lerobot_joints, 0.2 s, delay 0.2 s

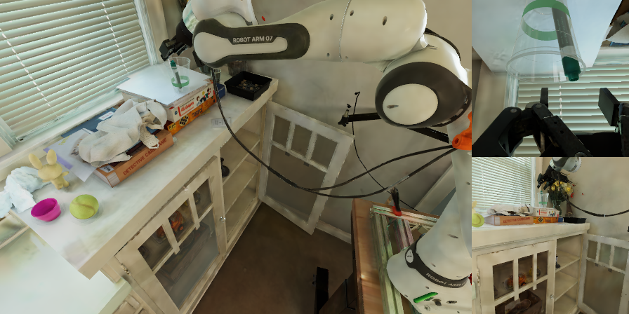R joints -16 33 -4 -67 1 151 1, 854 -284 653, 73 -25 -64, 32 95 0, 57. Camera 427 396 932, 21 -69 -69, -96 -29 0
{"j1.pos": -15.6, "j2.pos": 32.5, "j3.pos": -3.6, "j4.pos": -66.8, "j5.pos": 1.1, "j6.pos": 150.6, "j7.pos": 1.2, "grip.pos": 65}

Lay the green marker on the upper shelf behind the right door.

{"j1.pos": -16.1, "j2.pos": 33.2, "j3.pos": -3.1, "j4.pos": -67.6, "j5.pos": 1.6, "j6.pos": 152.2, "j7.pos": 0.3, "grip.pos": 64}
